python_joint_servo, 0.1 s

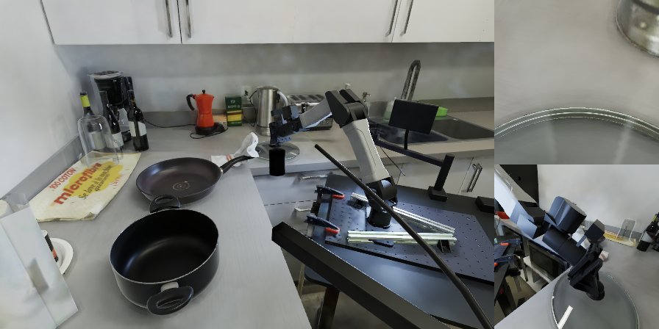R joints -41 129 92 9 0 0, 460 -403 53, 66 -58 -47, -66 -75 1, 41. Camera 147 779 543, 33 -83 -45, -93 -36 0
arm.servo_j([-0.717, 2.257, 1.598, 0.163, 0.007, 0.000])
arm.gripper.move(0.041)

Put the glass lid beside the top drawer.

arm.servo_j([-0.712, 2.270, 1.556, 0.267, 0.005, -0.004])
arm.gripper.move(0.000)
